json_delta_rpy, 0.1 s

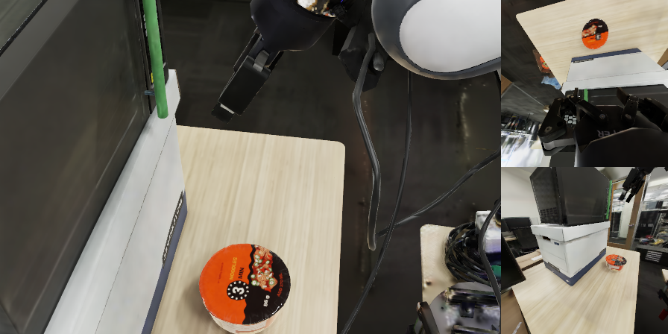R 447 -121 425, 47 -8 -88, 17 99 0, 88. Camera 349 381 849, 11 -67 -73, -99 -15 0

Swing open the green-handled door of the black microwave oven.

{"arm": {"position": {"x": 5.0, "y": -5.9, "z": 9.0}, "rotation": {"roll": -0.1, "pitch": -1.3, "yaw": 0.0}}}
